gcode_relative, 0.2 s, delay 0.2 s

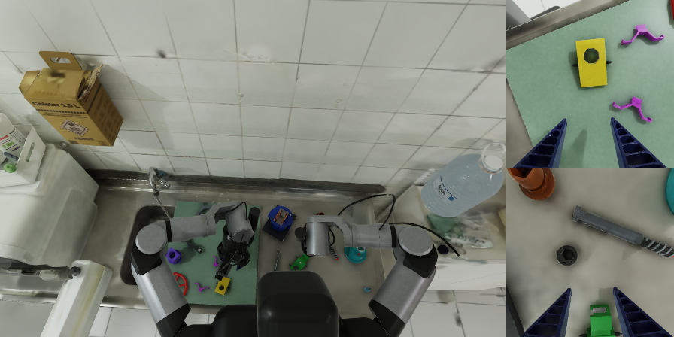R 319 -186 42, 18 -19 -97, -74 -68 -1, 48. L 241 144 72, -38 17 -91, 42 91 0, 51. Camera 58 50 1170, 48 0 -88, -2 -100 -1

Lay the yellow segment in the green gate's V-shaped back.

T1 G91 G1 X0.0 Y0.0 Z0.0 A0.0 B0.0 C0.0 S49.0
T2 G91 G1 X-2.3 Y2.3 Z-1.2 A0.1 B0.0 C0.2 S52.1
